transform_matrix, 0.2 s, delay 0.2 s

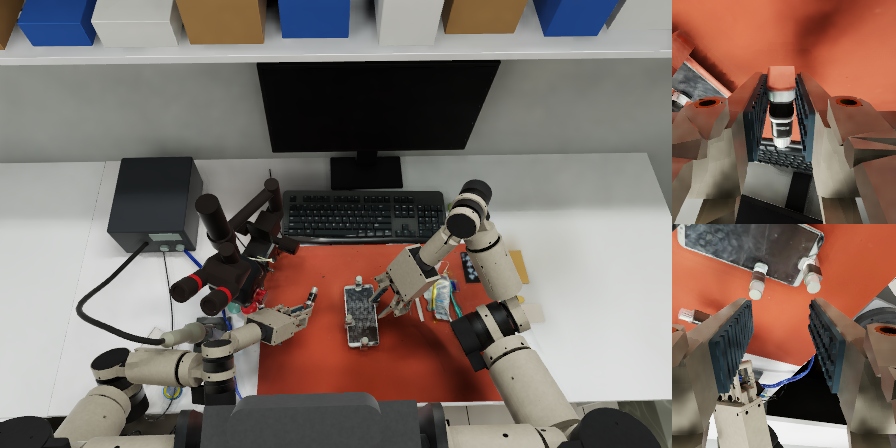R 325 -141 169, -18 40 -90, -91 -42 0, 32. L 350 34 54, 44 -47 -76, 43 86 -28, 16. Camera 7 -23 1190, 45 -2 -89, -3 -100 1
right matrix: 0.375 -0.909 -0.184 0.325 -0.818 -0.418 0.396 -0.141 -0.437 0.002 -0.900 0.169; gripper: 0.032
left matrix: -0.784 0.435 0.443 0.350 0.208 0.856 -0.473 0.034 -0.584 -0.279 -0.762 0.054; gripper: 0.016

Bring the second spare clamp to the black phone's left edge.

right matrix: 0.374 -0.909 -0.184 0.325 -0.818 -0.417 0.396 -0.141 -0.436 0.002 -0.900 0.169
left matrix: -0.603 0.654 0.458 0.355 0.430 0.749 -0.504 0.025 -0.672 -0.107 -0.733 0.055; gripper: 0.000
